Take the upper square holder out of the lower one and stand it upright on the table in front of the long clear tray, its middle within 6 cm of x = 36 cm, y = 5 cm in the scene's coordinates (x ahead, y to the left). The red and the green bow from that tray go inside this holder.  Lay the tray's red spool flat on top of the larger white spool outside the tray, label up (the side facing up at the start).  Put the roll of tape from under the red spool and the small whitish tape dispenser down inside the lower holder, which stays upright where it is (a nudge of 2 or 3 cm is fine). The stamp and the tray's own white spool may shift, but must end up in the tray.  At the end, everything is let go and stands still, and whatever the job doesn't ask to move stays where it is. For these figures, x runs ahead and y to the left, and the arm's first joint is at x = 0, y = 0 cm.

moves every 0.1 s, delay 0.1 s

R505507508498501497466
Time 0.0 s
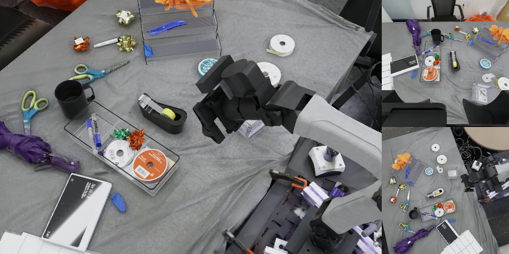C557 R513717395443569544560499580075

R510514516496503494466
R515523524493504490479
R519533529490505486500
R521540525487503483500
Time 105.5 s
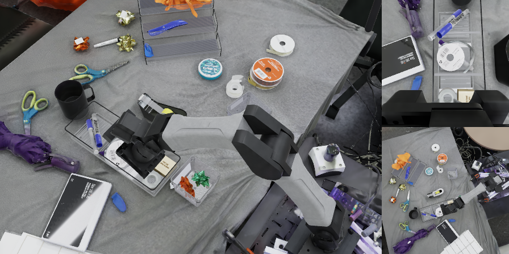C557 R469771390465591523558502581032

hold
R501504499500500500468
R502509499499500498468
R504514498499500497481
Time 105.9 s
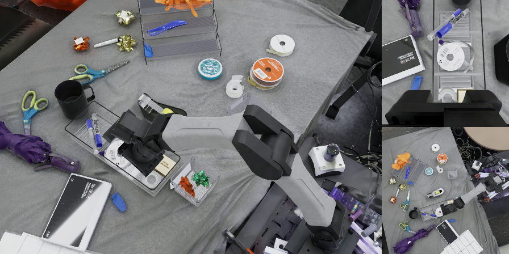C557 R470771390465591523558501581010

R505518497498500497500
R506522496498500496500
R506523496498500495500
R506520497498500496500
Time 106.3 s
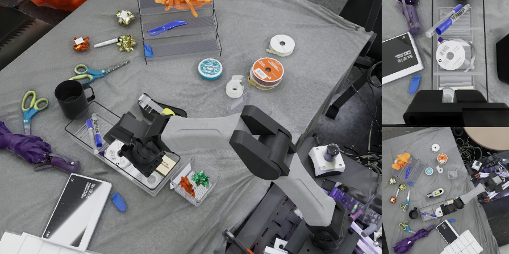C557 R470773390467592522558501581000

R505519497498499496500
R505516497498499497500
R505516497499499497500
R505515497499499497500
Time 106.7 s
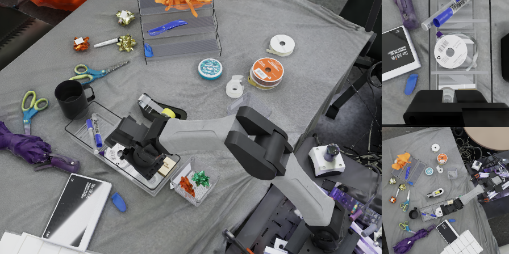C557 R471777389470593521558500581000

R505516497498499497500
R505517497498500497500
R505516497498499497500
R504512497
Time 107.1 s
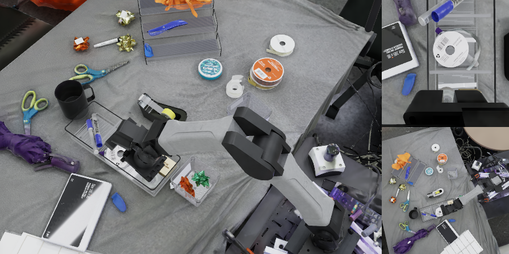C557 R472780389472594521558500581000

R503509498
R502508498
R502508498
R503508498
R502507498
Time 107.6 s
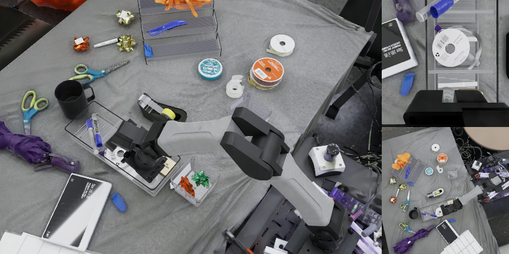C557 R472780389472594520558500581000

R502505498
R501503499
R501502499
R501502499
